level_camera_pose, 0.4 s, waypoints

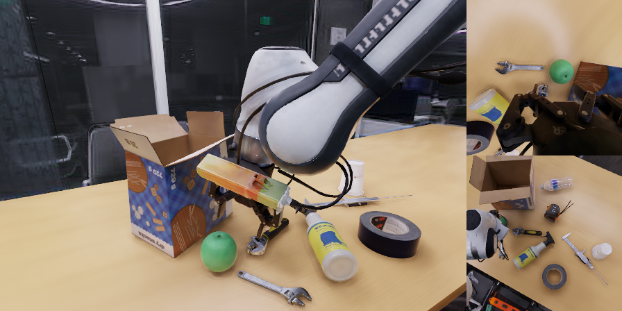R 6 296 449, -18 97 17, -87 -24 42, 89. Camera 400, -1 30 95, 100 2 0
R502574362482597517413476542089

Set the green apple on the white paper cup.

R494575361477597511412474541089
